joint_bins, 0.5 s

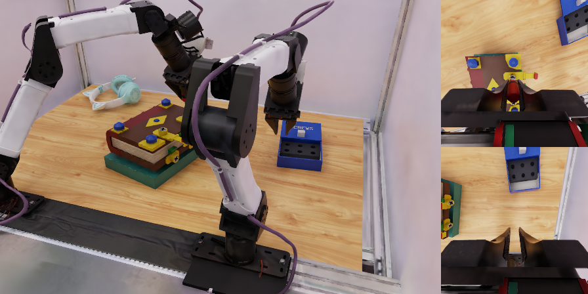R joints -7 63 60 -51 -4 -6, 261 -333 185, 58 -1 -81, 0 -100 1, 20. L joints -50 124 130 -66 -16 -27, 346 -57 197, 51 -19 -84, -32 -95 2, 21. Camera -556 -440 623, 81 26 -52, 30 -95 0

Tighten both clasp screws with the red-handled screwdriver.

128 128 128 128 128 128 60 128 127 125 130 128 128 0
